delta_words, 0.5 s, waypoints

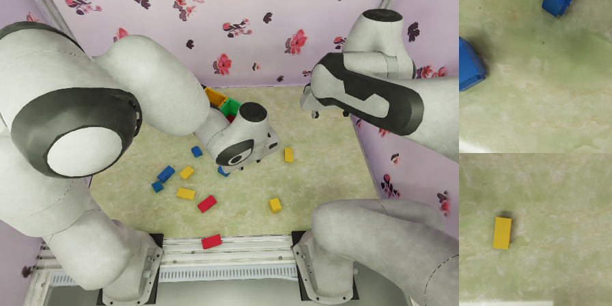R 298 535 447, 3 100 -2, 100 -3 5, 78. L 73 729 386, 5 100 2, 90 -5 43, 55. Camera 851, 0 86 51, 100 0 0

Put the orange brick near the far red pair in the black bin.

L right 69 down 2 near 139 tipnear 1 cw 11 tipleft 3 close 1
